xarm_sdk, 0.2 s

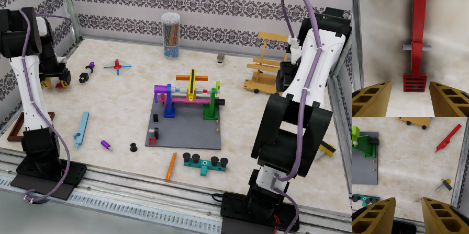R 234 -335 248, 41 7 -91, 18 -98 0, 35. L 360 482 18, -3 -1 -100, 26 -97 0, 51. Camera -433 -181 755, 69 17 -70, 23 -97 -1
right.set_servo_cartesian([234.5, -335.5, 247.5, 179.8, -24.8, 10.5])
right.set_gripper_position(316)
left.set_servo_cartesian([359.6, 482.3, 18.4, 179.7, 1.8, 15.1])
left.set_gripper_position(470)

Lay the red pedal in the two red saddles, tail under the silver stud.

right.set_servo_cartesian([234.5, -335.5, 247.7, 179.8, -24.9, 10.5])
right.set_gripper_position(325)
left.set_servo_cartesian([363.3, 479.8, 16.5, 179.7, 1.3, 14.7])
left.set_gripper_position(476)
